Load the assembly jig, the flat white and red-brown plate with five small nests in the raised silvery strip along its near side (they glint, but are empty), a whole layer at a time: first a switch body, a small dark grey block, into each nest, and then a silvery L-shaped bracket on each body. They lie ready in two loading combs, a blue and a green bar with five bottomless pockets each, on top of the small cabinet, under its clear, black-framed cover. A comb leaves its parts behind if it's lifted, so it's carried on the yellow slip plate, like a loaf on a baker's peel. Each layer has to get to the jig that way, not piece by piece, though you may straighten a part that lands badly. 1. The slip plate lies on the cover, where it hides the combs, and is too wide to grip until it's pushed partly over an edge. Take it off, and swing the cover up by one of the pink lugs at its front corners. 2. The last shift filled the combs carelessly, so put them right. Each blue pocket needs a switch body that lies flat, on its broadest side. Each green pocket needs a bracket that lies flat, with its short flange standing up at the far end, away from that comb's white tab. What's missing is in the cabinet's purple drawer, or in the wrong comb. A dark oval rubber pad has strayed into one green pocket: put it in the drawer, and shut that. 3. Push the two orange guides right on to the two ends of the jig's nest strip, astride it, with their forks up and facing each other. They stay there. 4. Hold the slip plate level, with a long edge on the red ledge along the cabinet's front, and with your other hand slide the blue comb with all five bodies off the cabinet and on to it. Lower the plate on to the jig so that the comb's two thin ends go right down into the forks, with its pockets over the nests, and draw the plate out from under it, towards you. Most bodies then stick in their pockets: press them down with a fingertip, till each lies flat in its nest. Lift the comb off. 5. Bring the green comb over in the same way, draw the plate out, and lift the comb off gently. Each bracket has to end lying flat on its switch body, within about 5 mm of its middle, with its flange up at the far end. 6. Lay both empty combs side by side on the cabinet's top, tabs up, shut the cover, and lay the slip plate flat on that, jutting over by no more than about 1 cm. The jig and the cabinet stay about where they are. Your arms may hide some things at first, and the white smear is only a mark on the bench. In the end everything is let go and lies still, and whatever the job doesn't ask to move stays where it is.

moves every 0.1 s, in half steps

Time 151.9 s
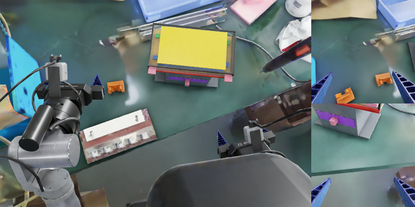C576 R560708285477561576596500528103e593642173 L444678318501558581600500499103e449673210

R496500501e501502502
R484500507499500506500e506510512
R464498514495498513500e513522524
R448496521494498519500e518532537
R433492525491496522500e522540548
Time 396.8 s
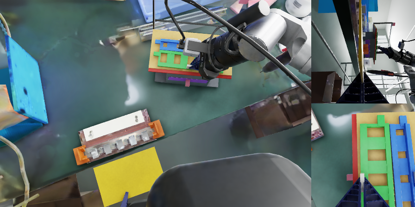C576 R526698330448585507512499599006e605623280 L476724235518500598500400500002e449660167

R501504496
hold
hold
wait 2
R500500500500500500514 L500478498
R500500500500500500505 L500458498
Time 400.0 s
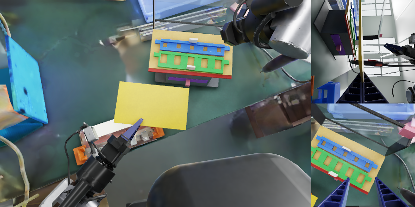C576 R550662342484588545594500534044e612601278 L489692289559499581500400499002e415655188

R528470546492538498500
R531476552486536497500
R529484554486534499500
R525488551488528499500
R522494540490522500500
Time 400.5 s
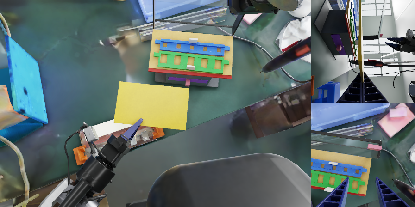C576 R556658353497592539600500508044e602600285 L489692289559500581500400500002e415655188

R511496523494514501500
R510496519496512499500
R510496519494510499500
R510494521496510499500
R509496516496510499500
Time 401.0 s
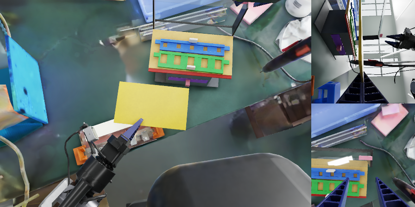C576 R559657359502594534600500496044e595599288 L489692289559500581500400500002e415655188

R507496514496508499500
R506496512498506500500
R506496510498506500500
R504498509498506500500
R504498511498506500500
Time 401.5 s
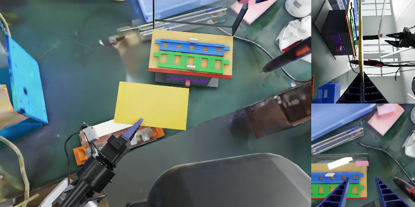C576 R560657362504595532599499490044e591599290 L489692289559500581500400500002e415655188

R504498507
R503498503
hold
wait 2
R500510508500500500496
R501520513
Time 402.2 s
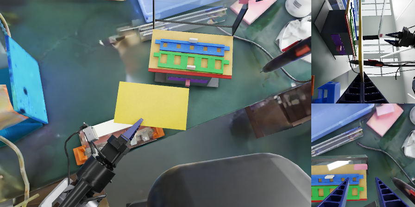C576 R561657363504595532599499489044e589599290 L489692289559500581500400500002e415655188

R499524512
R501516506
R501514504498500500495
R501514506500500500495
R501512506
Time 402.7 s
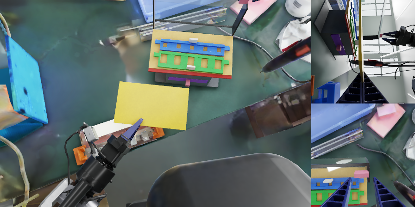C576 R561661366504595532599499489037e587600291 L489692289559500581500400500002e415655188

R501512504
R501514504
R501514504
R501512504
R500508502500500500486
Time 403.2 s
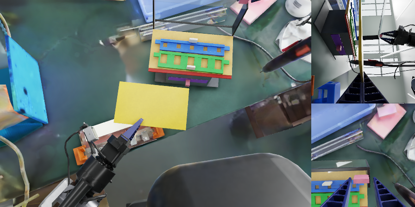C576 R561663367504595532599499489034e586601291 L489692289559500581500400500002e415655188

R500504500500500500486
R500504500500500500492
hold
hold
hold
R502502500498500500486
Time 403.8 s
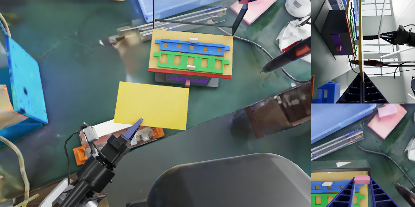C576 R561664367504595532599499489024e586602291 L489692289559500581500400500002e415655188

R500502500498500500486
R502500499500500500487
R502500499500500500487
R500502498500500500487
R500500500
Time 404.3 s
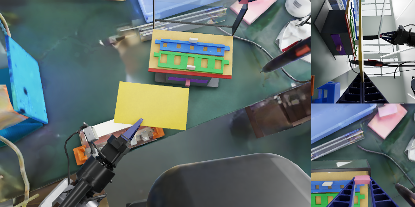C576 R561664367504595532599500489024e586602291 L489692289559500581500400500002e415655188

R502500500
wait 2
R497500470498500500490
R495498441496500501490
R493502424494498501490
R493506424494498499490
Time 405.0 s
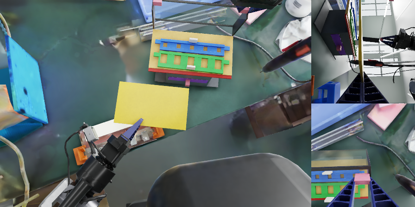C576 R560663357504595530599500488024e594602288 L489692289559500581500400500002e415655188

R493514424494498501490
R492520426494498501490
R492528428494498499490
R493534431494498499490
R493540435
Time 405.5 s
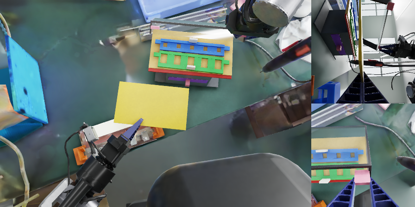C576 R558669340504597526599499488024e604604284 L489692289559500581500400500002e415655188

R494546439e529502482
R493552443e524506483
R494556445
R494560454
R495562460
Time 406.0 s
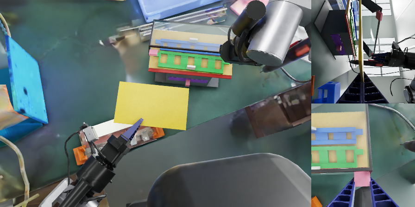C576 R557681328504597525599499488024e609607281 L489692289559500581500400500002e415655188

R497538477
R497534485
R497538485
R498542483
R498522491
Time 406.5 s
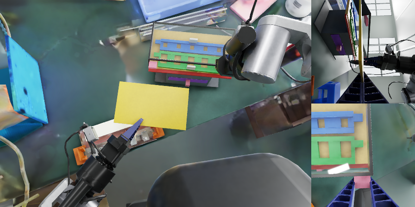C576 R557692322504597525599499489024e610611279 L489692289559500581500400500002e415655188

R497518495
R497520495
R497520495
R499516498
R499512498
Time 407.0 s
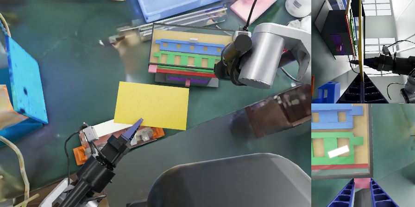C576 R557697321504597525599499489024e610614279 L489692289559500581500400500002e415655188

R498510500
R498510500
R498510500
R499510498
R498506500
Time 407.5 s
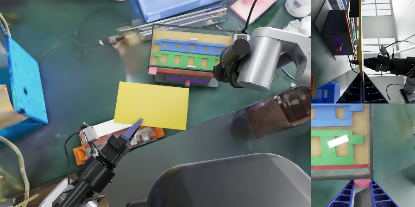C576 R557700321504597525599499489024e610615279 L489692289559500581500400500002e415655188

hold
hold
hold
hold
R498500500500500502514
hold
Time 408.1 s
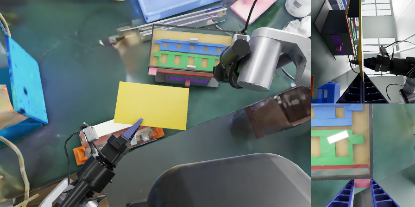C576 R556700321504597525599499489025e610615279 L489692289559500581500400500002e415655188

hold
R498498500500500500492
R498498500500500500491
R498498501500500500494
hold
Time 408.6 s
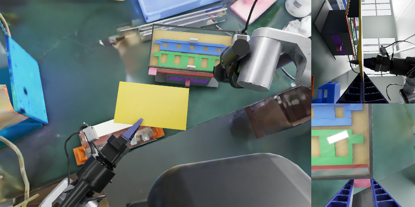C576 R557700320504597525599499489028e610615279 L489692289559500581500400500002e415655188

hold
hold
R500500500500500500517
R500500500500500500517
R500500500500500500511
hold
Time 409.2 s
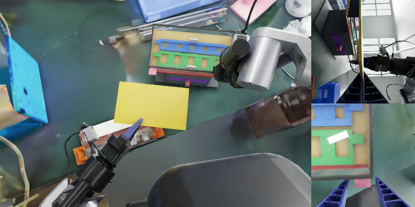C576 R556700321504597525599499489044e610615279 L489692289559500581500400500002e416655188

hold
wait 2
R497476493500500500505 L526496512
R494450488500500500505 L553492527
R492434490 L568484532
R493456494 L545490519
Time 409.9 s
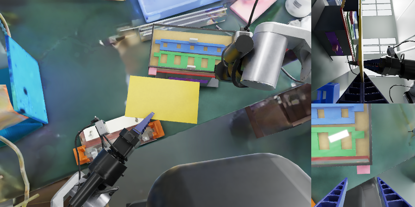C576 R556692318504597524599499489049e610611279 L497691293558500581500400500002e420659190

R476472505506500501507 L542492522
R458476511508500500507 L552496535
R445472516508498500500 L562490541
R467484511 L538496523
R463488516506500499508 L525498524
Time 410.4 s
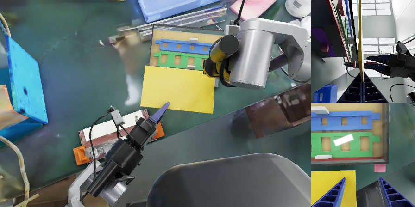C576 R546686321504596529599500489057e603611284 L509689301559500581499400500002e428666196

R448488523511500498508 L526504537
R433484525511498498500 L532498547
R437486524511500498508 L528502548
R439486525511500498507 L524504549
R446488520508500500500 L521504544
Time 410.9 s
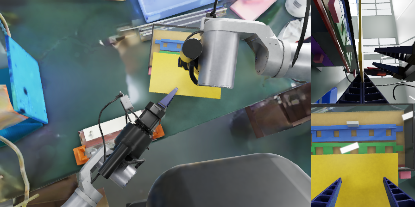C576 R530682327504593538599500489069e590612290 L515689313559499581500400499002e434669206

R461490516 L515504532
R484496509 L512504527
R497500503e493482504 L512504527
Re497480503 L513502526
R505500503 L510502519
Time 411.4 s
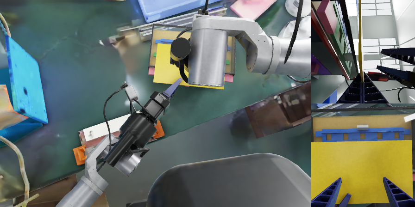C576 R526681328504592539599500489069e586610291 L518690319559499581500400499002e437670212

L507502514
L507502512
L506502512
L506502512
L506502510
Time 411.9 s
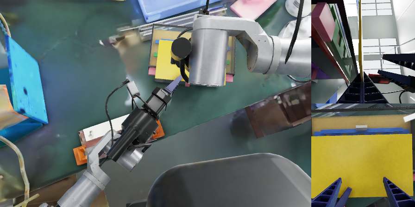C576 R527681328505592539599500489069e586610291 L519690322559500581500400499002e438670215

Re498486501 L506502510
Re498486501 L504502507
hold
hold
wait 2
L503506505
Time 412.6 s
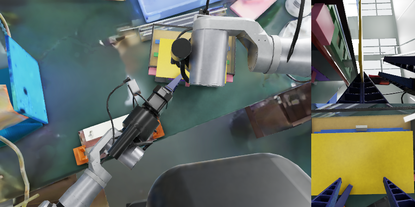C576 R527682328504592539599500489069e586608291 L520690324559500581500400499002e439670217

L504512509500498500498
L503514507
L499512504
L498506501
hold
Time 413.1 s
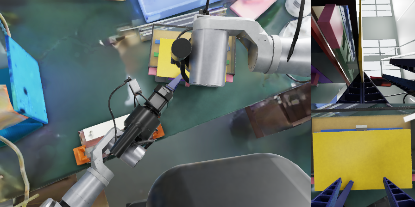C576 R527682328504592539599500489069e586608291 L520692325558499582499400500002e441671218

L500502500500500502514
L500502500500500502512
L500502498500500500508
hold
hold
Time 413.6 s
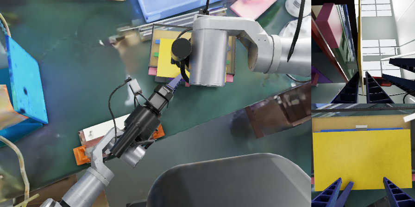C576 R527682328504592539599500489069e586608291 L520692325558499581499400499013e440671218

hold
L497502495
L492502490
L480500473
L471500458
L463500455500500500509
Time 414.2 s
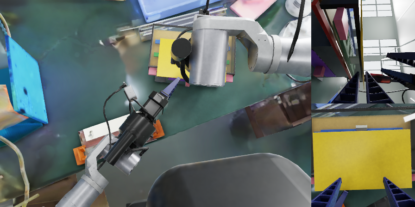C576 R527682328504592539599500489069e586608291 L516693319558500582500400500014e437670213

L464498461500500500509
L466498468500500500506
L482498481
L485498486500500498508
L483498486500500498508
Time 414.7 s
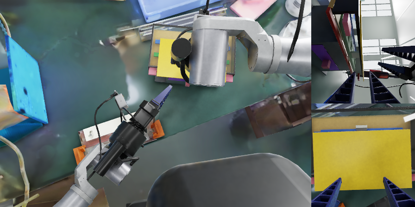C576 R527682328504592539599500489069e586608291 L509693313558500581500400499026e431668207

L481502485498500500505
L486498489
L488498489
L490498491
L489498493
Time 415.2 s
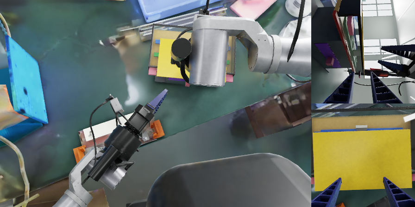C576 R527682328504592539599500489069e586608291 L507693310558500581501400500029e428667204

L489498493
L490500491
L493498494
L496498499
hold
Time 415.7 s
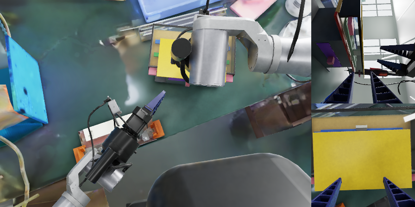C576 R527682328504592539599500489069e586608291 L505693309558500581501400500029e427666203

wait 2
R498516475498500500500
R495532450494500501500
R497532452492498498500
R497534458492498498500
R496540454492500500500
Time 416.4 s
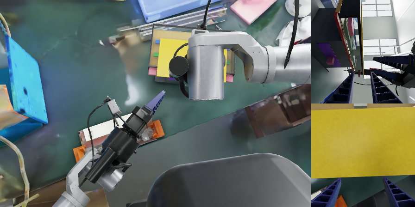C576 R526687320505593535599499489069e586611291 L505693309558500581500400500029e427666203

R499544469
R499538494
R502522511
R503508515
R503502523
